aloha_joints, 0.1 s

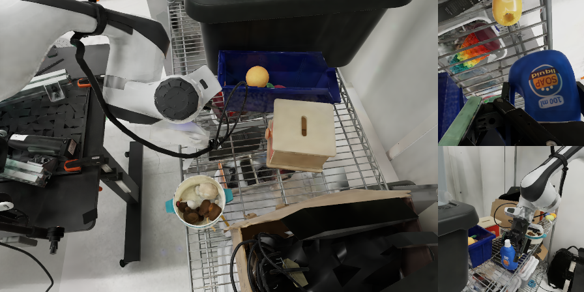R joints -50 54 44 -113 -2 144 -92, 573 49 66, -5 58 -81, -97 16 17, 71. Camera 640 -427 713, 2 45 -89, 100 -7 -1
[-0.871, 0.950, 0.766, -1.973, -0.034, 2.517, -1.602, 0.80]

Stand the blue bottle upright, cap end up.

[-0.883, 1.047, 0.775, -1.884, -0.017, 2.482, -1.647, 0.35]
